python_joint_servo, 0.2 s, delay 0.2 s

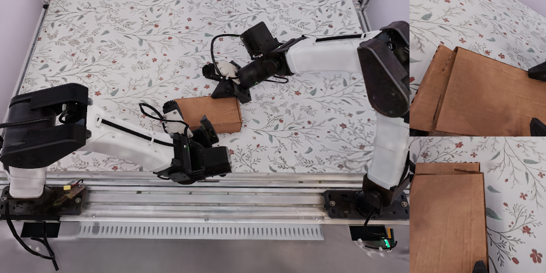R joints 39 118 73 -15 -40 -47, 291 -25 64, -9 74 -66, 99 12 0, 0. L joints -82 118 65 -24 -60 -100, 197 44 58, 88 -1 -47, 20 -90 40, 92. Camera -179 13 750, 45 -1 -90, 1 -100 2
right.servo_j([0.678, 2.053, 1.270, -0.254, -0.695, -0.814])
right.gripper.move(0.000)
left.servo_j([-1.428, 2.056, 1.141, -0.410, -1.047, -1.753])
left.gripper.move(0.092)

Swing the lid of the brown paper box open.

right.servo_j([0.679, 2.055, 1.269, -0.275, -0.685, -0.811])
left.servo_j([-1.428, 2.066, 1.147, -0.394, -1.040, -1.753])
left.gripper.move(0.093)
